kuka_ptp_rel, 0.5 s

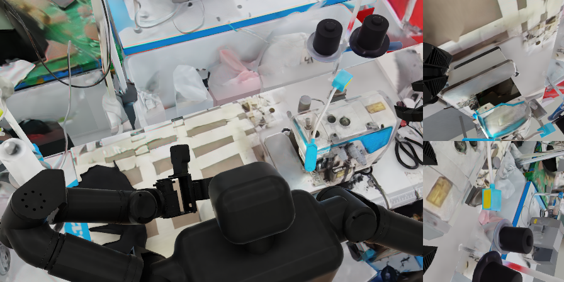R joints 36 -52 -91 -121 -20 65 96, 265 -549 299, 72 39 -57, 48 -88 0, 94. L joints 40 134 33 -157 150 -14 4, 244 -55 167, 14 -84 -52, -46 -52 72, 9. Camera -251 197 1327, 48 -18 -86, -35 -94 0

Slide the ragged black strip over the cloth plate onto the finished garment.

L: PTP_REL {A1 2.24, A2 4.68, A3 4.81, A4 2.41, A5 1.99, A6 1.11, A7 -2.00}
L: GRIP(0.0)
